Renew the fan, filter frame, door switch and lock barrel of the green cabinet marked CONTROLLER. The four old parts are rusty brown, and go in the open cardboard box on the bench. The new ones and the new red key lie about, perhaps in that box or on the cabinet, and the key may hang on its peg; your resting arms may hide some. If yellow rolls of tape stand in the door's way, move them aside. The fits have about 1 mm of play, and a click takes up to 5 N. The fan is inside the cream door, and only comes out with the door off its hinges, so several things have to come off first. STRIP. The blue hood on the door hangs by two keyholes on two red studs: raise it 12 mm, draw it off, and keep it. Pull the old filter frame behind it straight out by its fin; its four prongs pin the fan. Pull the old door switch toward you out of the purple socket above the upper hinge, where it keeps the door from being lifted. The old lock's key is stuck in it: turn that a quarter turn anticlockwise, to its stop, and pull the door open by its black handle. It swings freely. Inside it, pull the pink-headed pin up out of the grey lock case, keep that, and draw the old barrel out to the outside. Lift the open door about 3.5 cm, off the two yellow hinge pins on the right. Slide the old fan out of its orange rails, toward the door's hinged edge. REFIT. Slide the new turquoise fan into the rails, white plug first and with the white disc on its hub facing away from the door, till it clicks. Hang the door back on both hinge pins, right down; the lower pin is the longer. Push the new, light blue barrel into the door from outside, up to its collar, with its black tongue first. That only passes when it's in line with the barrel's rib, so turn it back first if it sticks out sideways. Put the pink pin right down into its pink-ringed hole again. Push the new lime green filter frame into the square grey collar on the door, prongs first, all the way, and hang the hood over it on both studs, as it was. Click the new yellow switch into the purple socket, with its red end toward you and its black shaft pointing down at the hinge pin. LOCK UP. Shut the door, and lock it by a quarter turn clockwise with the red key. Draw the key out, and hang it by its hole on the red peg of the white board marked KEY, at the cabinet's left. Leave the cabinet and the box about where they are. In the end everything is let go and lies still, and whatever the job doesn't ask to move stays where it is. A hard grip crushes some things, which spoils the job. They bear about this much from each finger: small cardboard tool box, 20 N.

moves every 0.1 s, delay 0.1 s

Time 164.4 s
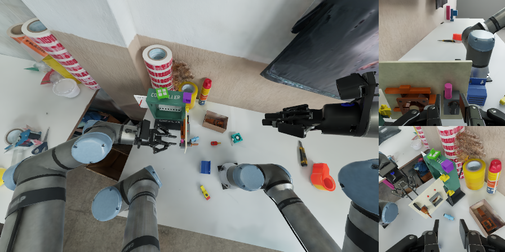C567 R564580289436570531564527572033 L493635282591542501501500400031

L519508501
L517507500
L515506500
L513505500
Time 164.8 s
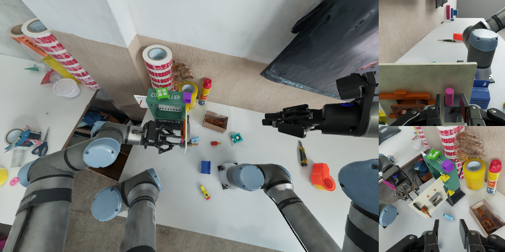C567 R564580289436570531564527572033 L497637282591542501501500400031

L511504500
L507503500
L505502500
L502501500501499500468
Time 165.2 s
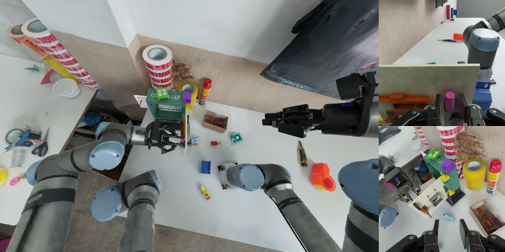C567 R564580289436570531564527572033 L499638282591542501501500400031

L501500501501499500468
L501500501501499500468
hold
L500499501500500500480
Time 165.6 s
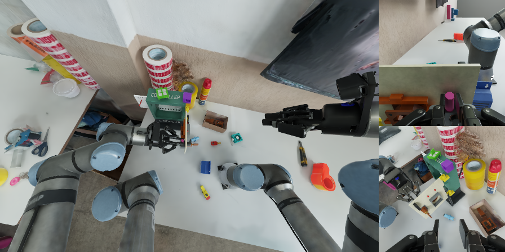C567 R564580289436570531564527572033 L500638282591542502502501400013

L500499500500500500487
L500499500500500500487
L500499500500500500487
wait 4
L500496500
L500492500
L500487500
L500482500
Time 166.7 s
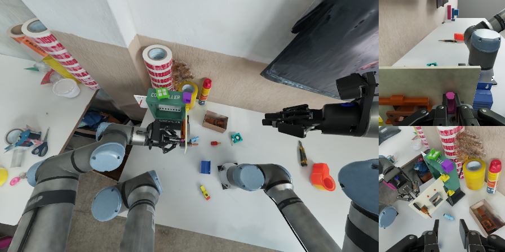C567 R564580289436570531564527572033 L500637282591542502502501400013

L500484500
L500482500
L500480500
L500483500
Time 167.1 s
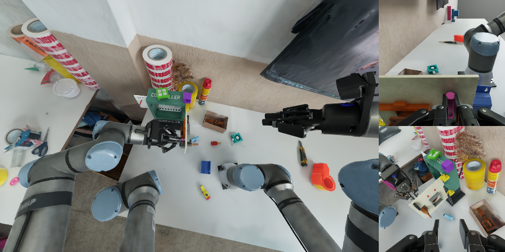C567 R564580289436570531564527572033 L500632282591542502502501400013

L500484500
L500485500
L498487498498500503490
L497489497495500506490
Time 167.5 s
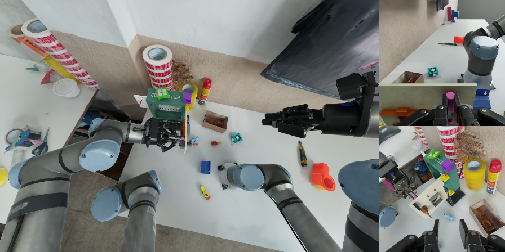C567 R564580289436570531564527572033 L500628282591542502502500400013

L494489494491498511490
L491489493487497515490
L490489493487495516490
L490489494488495516490
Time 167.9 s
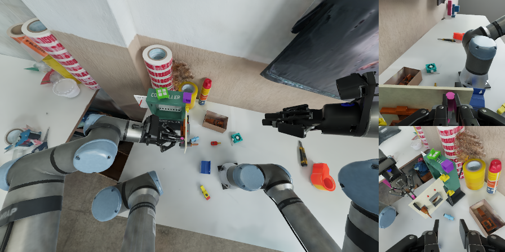C567 R564580289436570531564527572033 L498625281586552499504491400013

L492492496491496512490
L494495497495497508490
L497497499497498505490
L498499499499499503490
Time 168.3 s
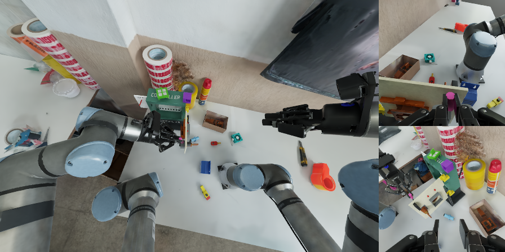C567 R564580289436570531564527572033 L497624280582558499508486401013

hold
hold
hold
hold
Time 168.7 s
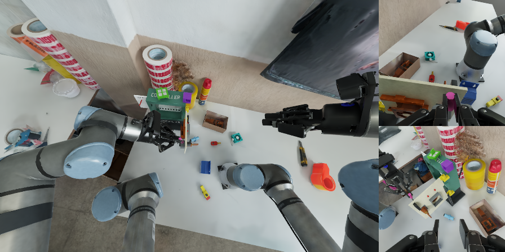C567 R564580289436570531564527572033 L496623280581559499509486401013

L499504499499500501490
L496513497498502504490
L491528492495504509490
L484546487492507516490
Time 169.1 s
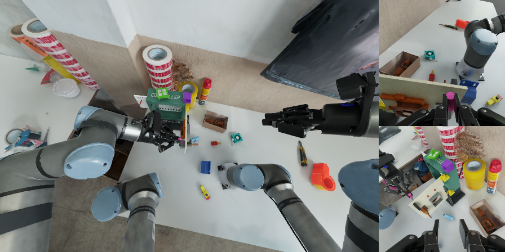C567 R564580289436570531564527572033 L496625280579561498508486401013

L476564484490509523490
L466578482489510530490
L456589482489510536490
L447595484490509541490
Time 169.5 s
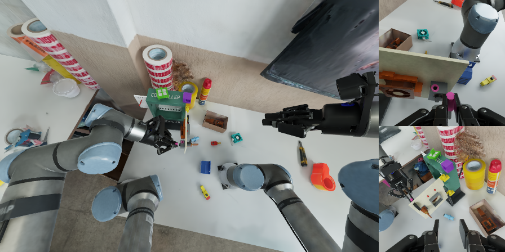C567 R564580289436570531564527572033 L488643275562577485504477403013

L439596489492508545490
L433593494496506548490
L429586501500505550490
L429576507505503549490
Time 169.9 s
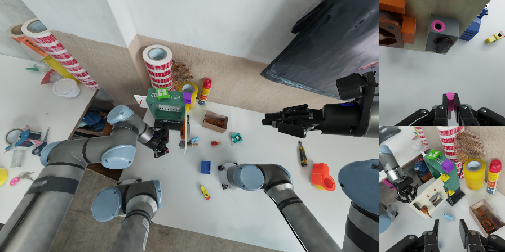C567 R564580289436570531564527572033 L475663273531592477507474404013

L431564513509501548490
L436551517512500544490
L443539518513499539490
L452528518514499533490
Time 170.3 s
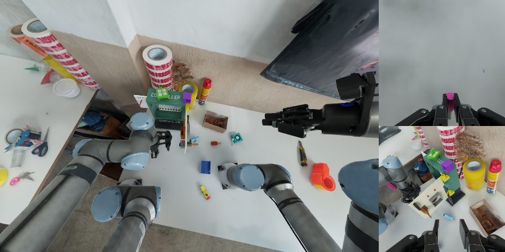C567 R564580289436570531564527572033 L458678276493598484515485402013

L462519515513499527490
L473513511510499519490
L483508506506499512490
L491505503503499507490
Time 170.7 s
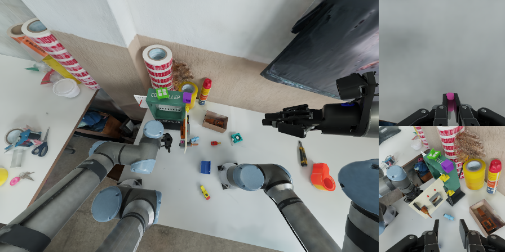C567 R564580289436570531564527572033 L450682280472596494517498402013

L495503500501500503490
L498502499
L499502498
L500502498
